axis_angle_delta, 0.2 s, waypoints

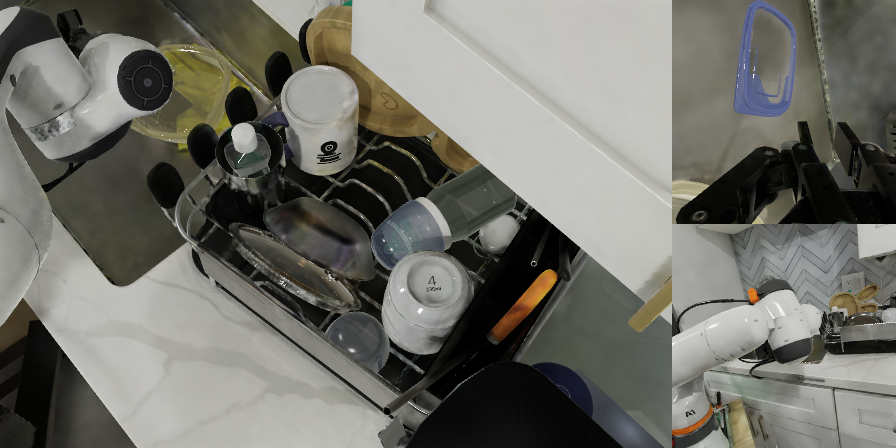R 348 444 -86, -49 63 -60, -18 61 78, 25. Camera 692 -313 780, 3 46 -89, 100 -7 0

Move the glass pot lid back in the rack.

position: 2.8 -9.9 17.4; rotation: -0.27 -0.10 -0.96 17.0; gripper: 2.5
